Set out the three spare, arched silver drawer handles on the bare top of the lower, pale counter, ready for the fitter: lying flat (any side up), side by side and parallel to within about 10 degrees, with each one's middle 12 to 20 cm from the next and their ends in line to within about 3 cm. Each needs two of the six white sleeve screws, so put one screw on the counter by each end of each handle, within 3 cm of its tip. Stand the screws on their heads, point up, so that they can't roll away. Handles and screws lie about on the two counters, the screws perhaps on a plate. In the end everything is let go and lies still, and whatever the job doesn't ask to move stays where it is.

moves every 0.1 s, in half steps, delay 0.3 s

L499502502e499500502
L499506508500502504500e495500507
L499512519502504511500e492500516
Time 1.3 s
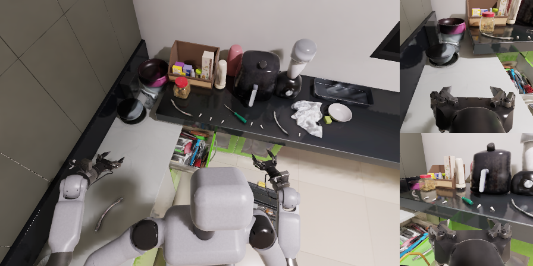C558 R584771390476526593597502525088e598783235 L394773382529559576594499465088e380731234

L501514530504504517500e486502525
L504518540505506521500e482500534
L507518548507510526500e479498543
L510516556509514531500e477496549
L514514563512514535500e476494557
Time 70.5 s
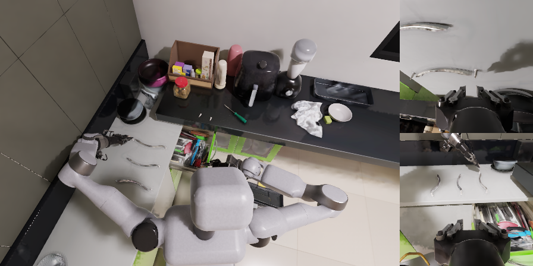C558 R503789370422557525530500595023e641730307 L399803431550564559416520550023e388693326

L605478507473458466500
L603480506475458465500
L601482505475458465500
L601482505473460466500
L597480506475460465496
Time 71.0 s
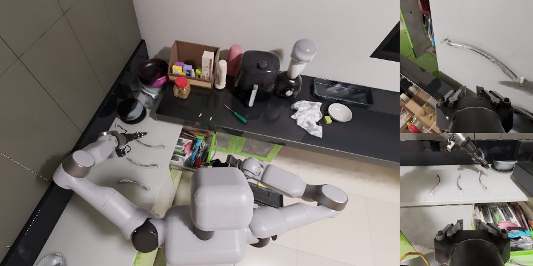C558 R503789370422557525530500595023e641730307 L421799434544565563416554503023e390685322

L594480507477458465500
L593484504475458465500
L597484506477458465500
L592486506477458465500
L595486503478458463500
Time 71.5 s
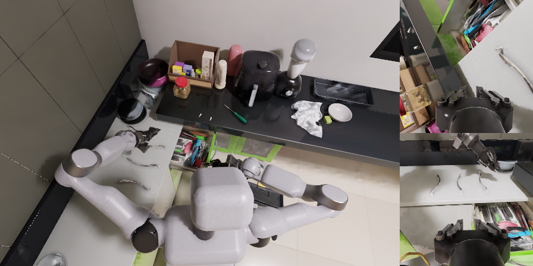C558 R503789370422557525530500595023e641730307 L446794436538566565451574453020e393683324

L593484504478458463500
L595486503478458463500
L594486507480456462500
L595486505480458462500
L593486504480458462500
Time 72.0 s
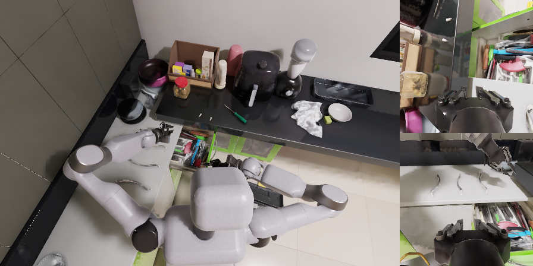C558 R503789370422557525530500595023e641730307 L465791438533568566497571429020e396685330

L593482509483456461500
L591484508483458461500e542520546
L591486508483458461500e550514548
L588482511485456462500
L591484510485456462500
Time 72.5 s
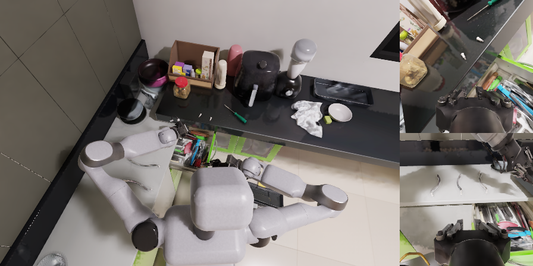C558 R503789370422557525530500595023e641730307 L490787440529569567555545430020e403693341

L589484509485458462500
L588482511486458460500
L567486509488466470500
L552490505491476479500e541512522
L526494506496488488500
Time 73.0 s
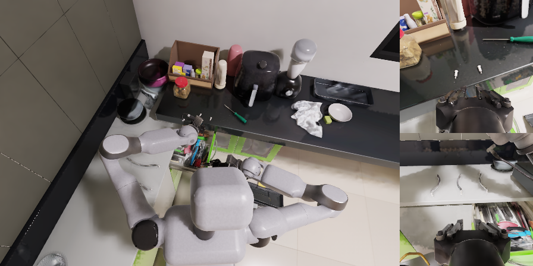C558 R503789370422557525530500595023e641730307 L512783442525569568590510458020e415699352

L509496504
hold
hold
hold
L502508516
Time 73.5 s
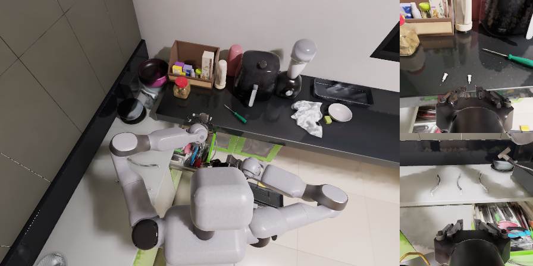C558 R503789370422557525530500595023e641730307 L519782443524569568594499467020e423702356

L509516531
L512526541499502502500
L512528546
L507526533
L503524519
L502522507
L500518504
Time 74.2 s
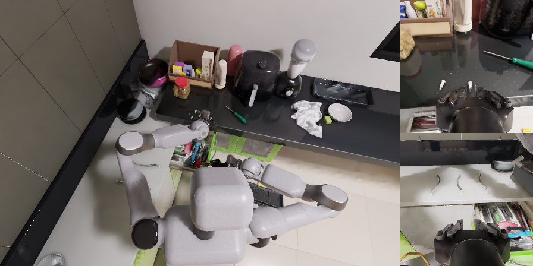C558 R503789370422557525530500595023e641730307 L522786452525569568594499466020e427705358

L502510501500500500480
L503504499500500500480e499512502
L503504499499500502490e499512502
L501502498500500500495
L501502498500500500495
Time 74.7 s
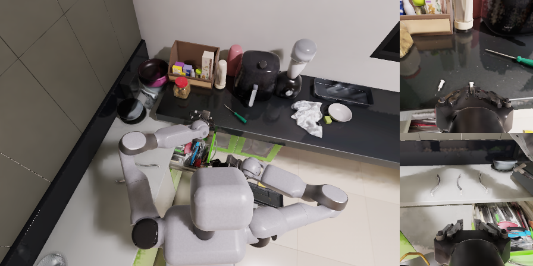C558 R503789370422557525530500595023e641730307 L522789454525569568594500466006e428707359

L501502498500500500495
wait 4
L498474493500506504495
L496448488503510510495
L457442479509522521495
L419454464514534531495
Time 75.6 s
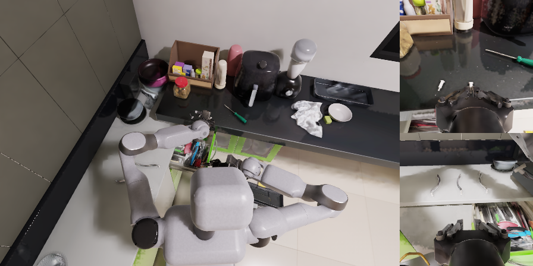C558 R503789370422557525530500595023e641730307 L522789452524570567594501465006e425706358

L384488457513538537495
L379512453513540539495
L375524451512540541495e430442432
L381522453512542541495e444436429
L388516458514542540495
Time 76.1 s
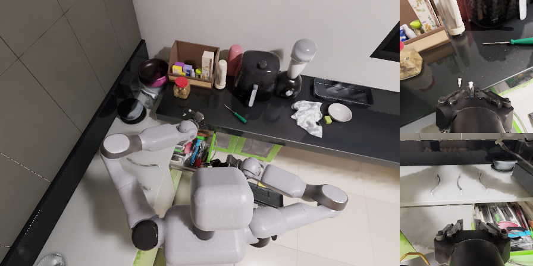C558 R503789370422557525530500595023e641730307 L502782444526569568575530441006e412695347

L389518461514540540495
L398518460516542541495
L402516464516542541495
L404516465516542541495e480462447
L405514467517542539495e484464449
